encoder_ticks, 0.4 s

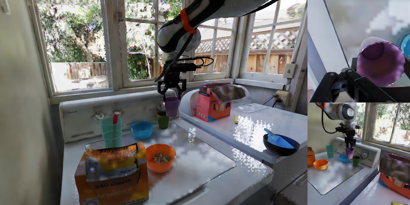R joints -9 20 18 -95 -8 115 23, 650 75 196, -1 -3 -100, 20 98 -3, 74. Camera 31 431 396, 88 -37 -29, -39 -92 -1
1951,2281,2253,966,1952,3354,2305,74

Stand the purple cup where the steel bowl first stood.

1936,2129,2260,725,2020,3457,2284,34
